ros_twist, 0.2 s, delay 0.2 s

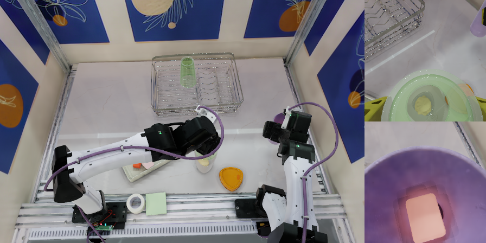R 249 -385 167, 66 -22 -72, -31 -95 0, 80. L 194 -95 260, 54 -49 -69, -61 -79 8, 66. Camera -169 -18 968, 50 0 -86, -2 -100 -2

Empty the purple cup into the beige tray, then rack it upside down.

right_twist: {linear: {x: 0.095, y: 0.206, z: 0.073}, angular: {x: 0.75, y: -0.23, z: 0.38}}
right_gripper: {position: 0.039}
left_twist: {linear: {x: 0.245, y: 0.074, z: 0.053}, angular: {x: 0.03, y: -0.08, z: 0.15}}
left_gripper: {position: 0.026}
